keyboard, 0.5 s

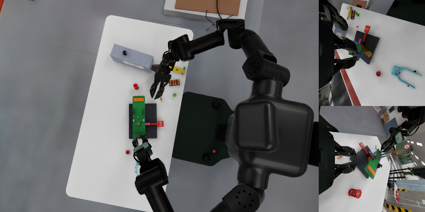R -23 1117 174, -37 48 -80, -79 30 54, 15. L -108 1072 -64, -25 87 44, -88 -1 -48, 21. Camera 1193, 1 99 11, 100 -1 0

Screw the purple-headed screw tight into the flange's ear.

L> d1 q8
